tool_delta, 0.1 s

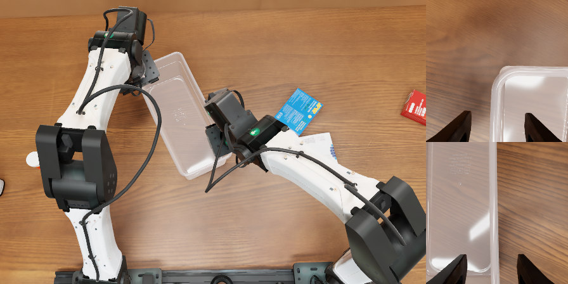R 18 796 303, -26 88 40, 90 7 43, 42. L -186 800 440, -6 96 26, 89 -6 44, 43. Camera 907, 0 94 33, 100 0 0

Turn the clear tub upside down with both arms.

R487504513499498500501 L492494517501497501499
